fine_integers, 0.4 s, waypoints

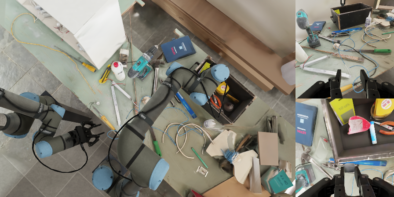R 724 -334 234, 0 15 -99, -20 -97 -15, 25. L 176 -118 230, 72 -32 -62, -43 -90 -3, 44. Camera 324 -338 1374, 13 12 -98, 68 -74 0
72443,-33388,23356,-29778,2936,193,2460,17596,-11811,23040,26158,-6111,12870,4405

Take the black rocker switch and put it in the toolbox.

76951,-35907,16397,-29708,2601,190,3,5334,-9126,23133,28278,-6247,9936,4354
